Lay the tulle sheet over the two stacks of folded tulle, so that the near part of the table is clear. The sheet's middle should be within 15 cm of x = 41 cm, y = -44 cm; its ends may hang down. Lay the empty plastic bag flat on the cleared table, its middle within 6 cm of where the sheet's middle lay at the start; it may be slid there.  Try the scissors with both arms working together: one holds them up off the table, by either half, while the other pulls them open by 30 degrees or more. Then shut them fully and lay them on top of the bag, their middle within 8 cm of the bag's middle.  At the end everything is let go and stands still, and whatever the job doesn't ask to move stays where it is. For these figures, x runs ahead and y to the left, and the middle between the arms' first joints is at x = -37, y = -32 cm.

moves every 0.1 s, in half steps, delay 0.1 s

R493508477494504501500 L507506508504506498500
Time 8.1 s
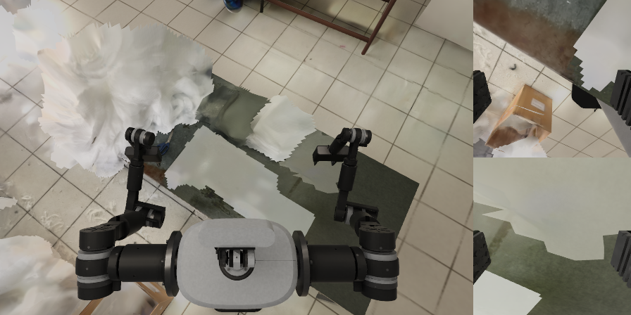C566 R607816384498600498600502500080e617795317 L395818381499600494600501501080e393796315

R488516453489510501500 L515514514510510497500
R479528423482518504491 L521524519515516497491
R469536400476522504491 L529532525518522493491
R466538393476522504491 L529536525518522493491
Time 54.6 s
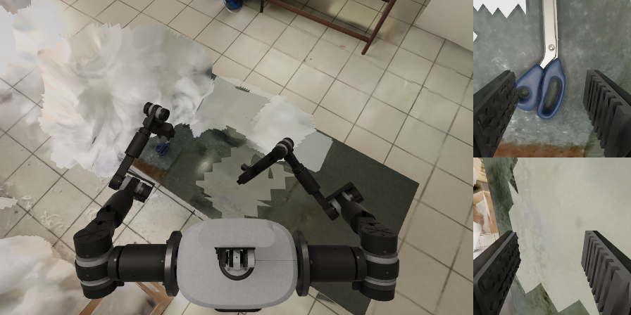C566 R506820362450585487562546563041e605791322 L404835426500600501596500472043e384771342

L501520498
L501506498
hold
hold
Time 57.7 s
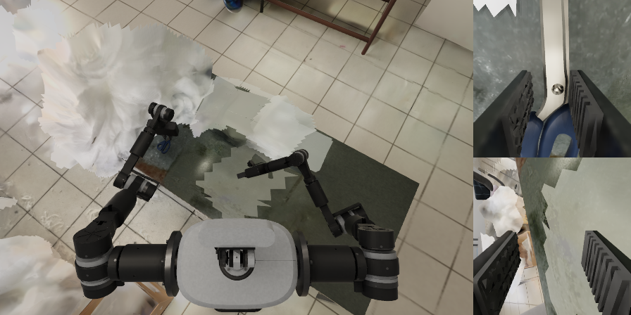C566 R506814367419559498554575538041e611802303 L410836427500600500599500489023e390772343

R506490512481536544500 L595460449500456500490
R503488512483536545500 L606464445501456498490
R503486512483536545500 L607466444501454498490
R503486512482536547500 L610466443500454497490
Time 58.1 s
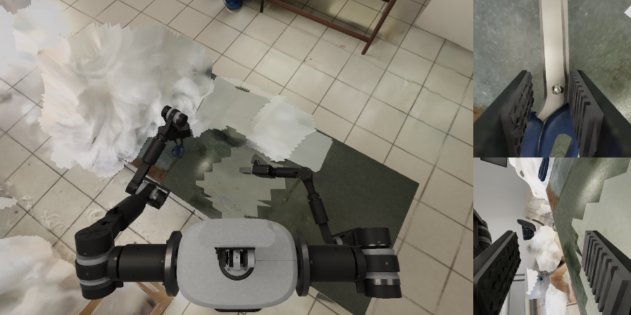C566 R507809372406528518531594517041e607808281 L428827416499600500597501525023e401779338

R502484514482538547500 L610464443500456497490
R500490510485530536500 L608464445502456497490
R498494503489520527500 L610464443501454496490e566508477
R499498502495510514500 L609464440500454497490e559502482
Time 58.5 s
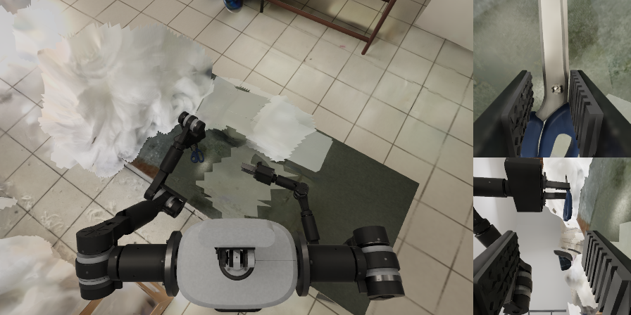C566 R508805375408502538503600502041e595810264 L450819404500600501581500559024e419783332

L601462444500456500490
L605462442500454497490
L608462442500454497490e558490487
L588470452498466499490e518488506
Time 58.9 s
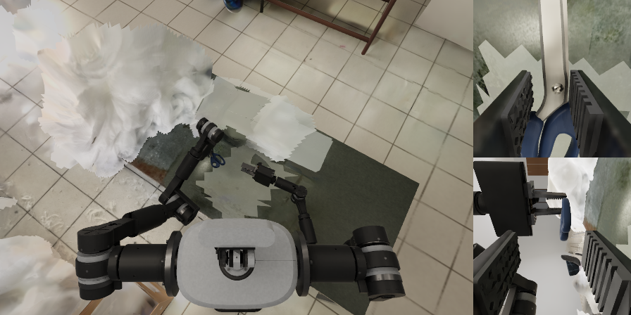C566 R507805375409499541499600500041e591809261 L471811392500600500553500585024e434783327

L553478470502478501490
L528488486502488501490
L508496496e495498506
Le491500505
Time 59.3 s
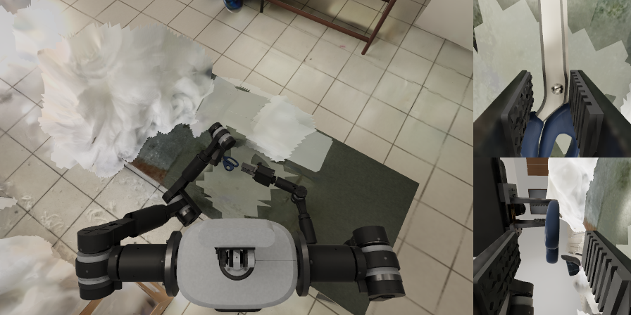C566 R507805375409499541499600500041e591809261 L481807386501600500539499592024e437781328

hold
hold
hold
R483500509500500500494
R467500520500500500494
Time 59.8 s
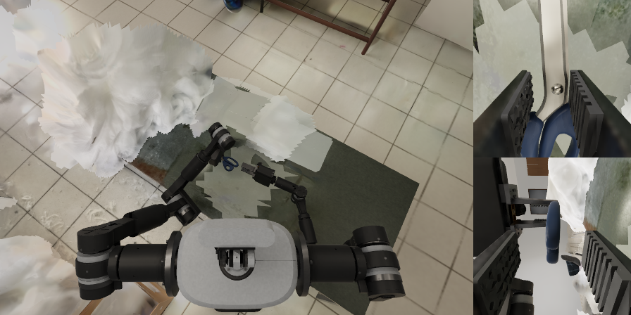C566 R507806375409500541500600500039e591809261 L481807386500600500539500592024e436781328

R461498521500500500494
R464498520500500500495
R467496517500500503494
R471496515500500503495
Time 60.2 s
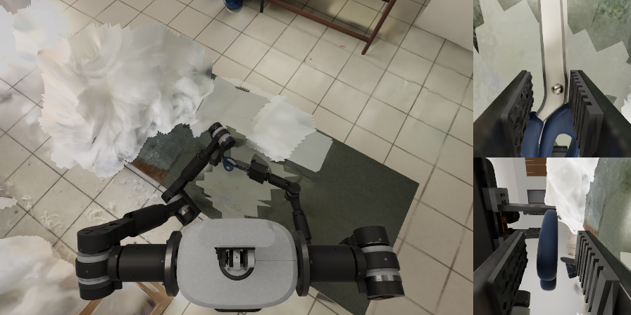C566 R500806379409500541500600500030e586809265 L481807386500600500539500592024e436781329

R483498509500500500471
R495498504500498500472
R500500500500498500488
R500500500501500498488
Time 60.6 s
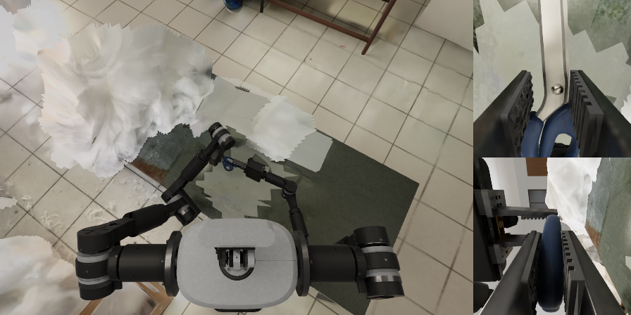C566 R497806381409499541499600500012e583808267 L481807386500600500539500592024e436781329

R498500499500500500488
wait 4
L501500498500500500517
L500500500500500500517
L500502500500500500510
hold
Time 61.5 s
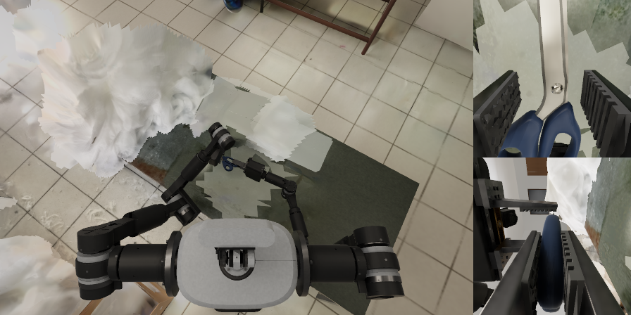C566 R496806381409499541500600500012e583808268 L481807386500600500539500592040e436780329

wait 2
R502500501480500510490 L500484500
R500500500461500518490 L500468500
R500500500442500526490 L502472501501502498500e478484528
R500498500427500532490 L503484502e466486532
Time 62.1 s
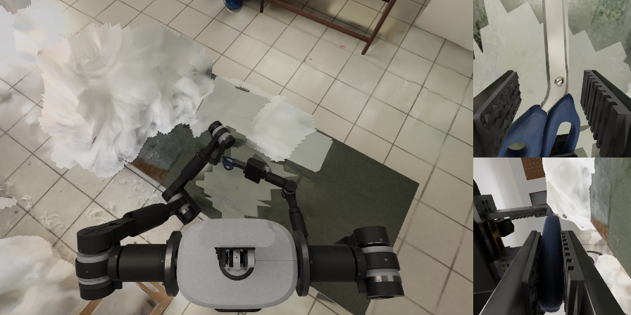C566 R497806381409499541489597478012e582808267 L481803385500600500539500592040e436779330

R502498501422502536490 L492490507
R500500500418502538490 L496492502500502500500
R500500500418500538490e497500500 L500494500e472488524
R500498503419500539490e502500501 L499494502e462484529
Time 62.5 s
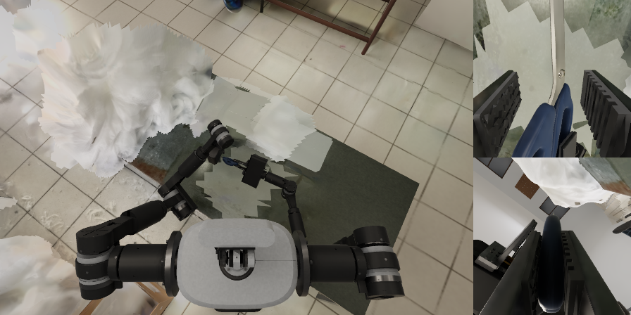C566 R496806381409499541466558426012e579807266 L482801385501600499540500591040e432777334

R500500500429500533490 L498494506503502502500
R498500499438500528490 L510494500
R500498500462500516490 L531496493500502500495e495480519
R500498500485500506490 L549498490500502500495e500472523
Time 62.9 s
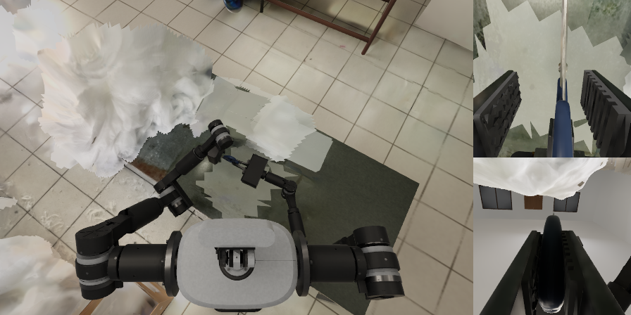C566 R496806381409499542458505409012e579807266 L484800385501600500542499591039e429775337

Re522504504 L550498491500500503493
Re528506506 L557498486500500500494
L536498490e511484509
L510498497e494490511
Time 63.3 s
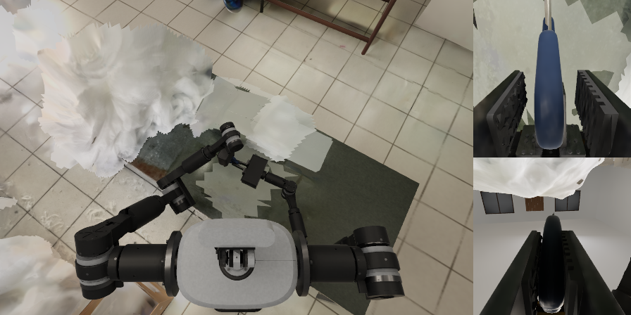C566 R496806381409499542459500409012e581808267 L494800382501600500542499591032e432771340

L496500505
hold
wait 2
L500500497500500500493
L499500494500500500493
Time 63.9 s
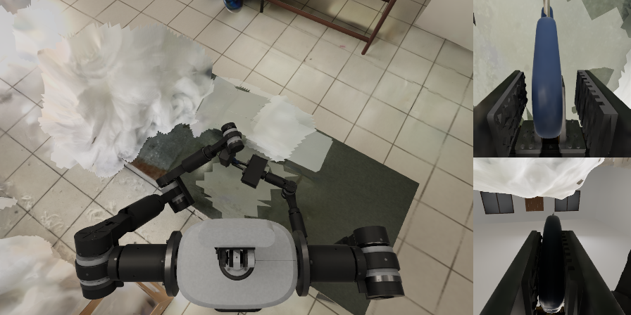C566 R496806381409500541459500409012e581808267 L495799382501600500542499591030e432770341

L498500496500500500472
L498500499500500500474e489492511
L499500502500500500488e489490511
L496500505502500501488
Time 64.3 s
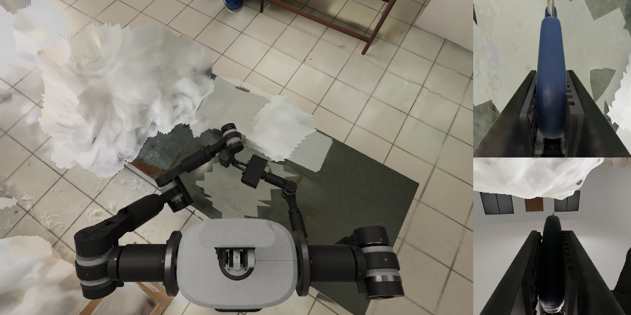C566 R496806380409500541459499409012e581808267 L495800381501600500542500591013e431770341

L499500502500500500488
hold
hold
hold
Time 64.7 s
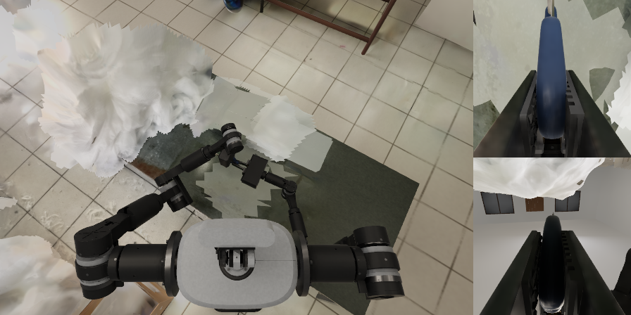C566 R496806381409500542458500409012e581808267 L495800382501600500542499591013e430770342

hold
L497496500496500492490
L496490502492500484490
L489486504486500472490
L486482505484500462490e431510510
L481484508482500461490e420510509
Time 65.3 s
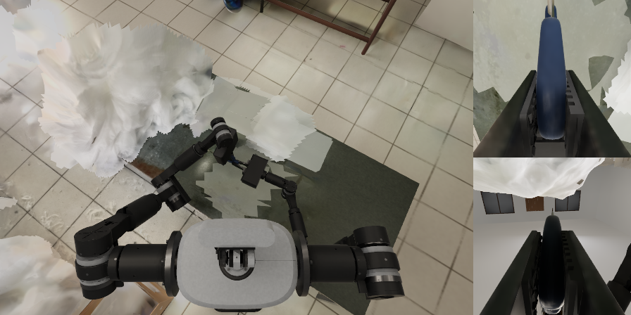C566 R496806381409500542458499409012e581808267 L494797382518598492542500591013e425772341

L473486515482498461490
L476486514482498461490
L477488510481498463490
L481492508485498471490e451512492
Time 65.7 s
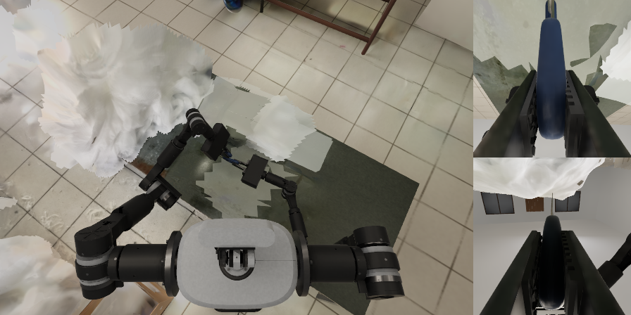C566 R497806381409500542458500409012e582808267 L491793384547586479542499591013e412775341

L484496508490498477490e454506497
L485502506496500489490
L495504504
hold
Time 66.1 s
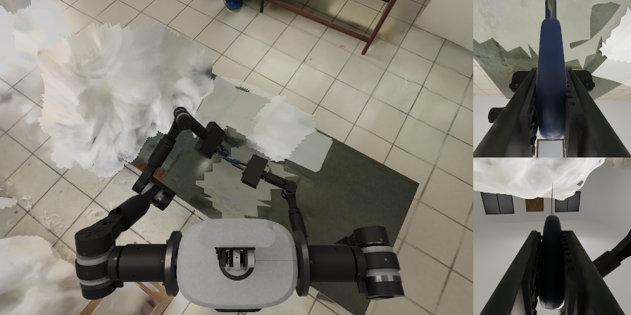C566 R496807381409500542458500409012e582808267 L489792384559577474542499591013e406777339

hold
hold
L504502498504500511490
L508504496508500519490
L512508494514500528490
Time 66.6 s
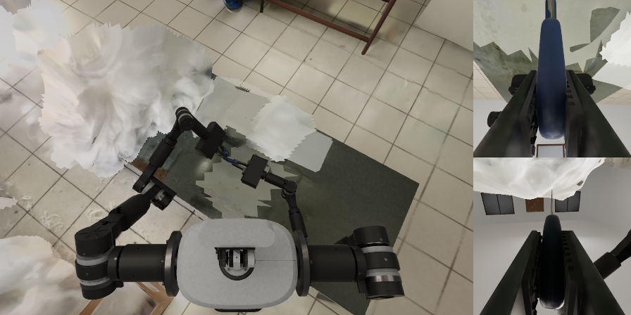C566 R496807381409500542458499409012e582808267 L489793384554580476542499591013e407776341

L516512492517500536490e515466529
L520512490518502539490e520458533
L516514492518502542490
L516514492519502540490
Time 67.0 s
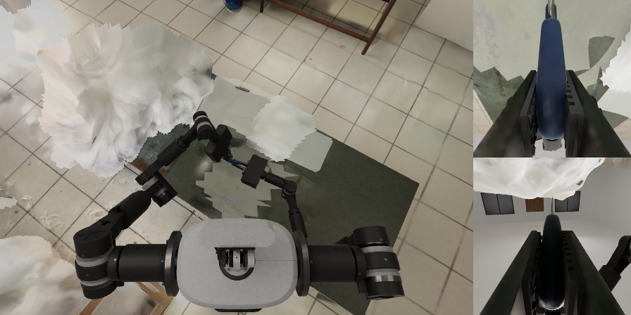C566 R496806381409500542458499409012e582808267 L492796383530594487542499591013e412770345

L518516493521502539490
L515514494516502532490
L512510494510502526490
L508504496507502513520
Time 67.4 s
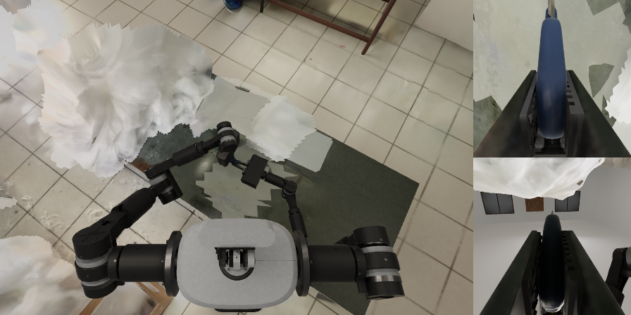C566 R496806381409500542458500409012e582808267 L494800382504600499542499591013e421764348

L506500499503500502520
L500500500500500500511
hold
Le506506495
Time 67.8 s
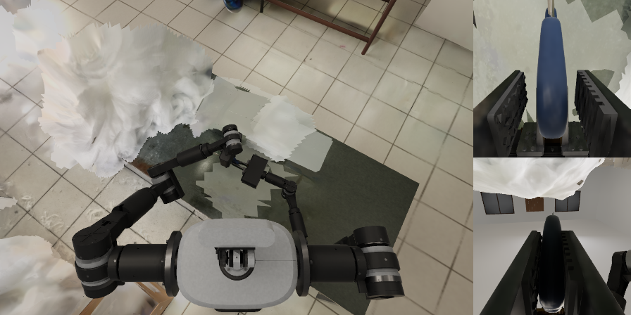C566 R496806381409500542458500409012e582808267 L495800382499600501542499591032e423762349

Le506506495
hold
hold
hold
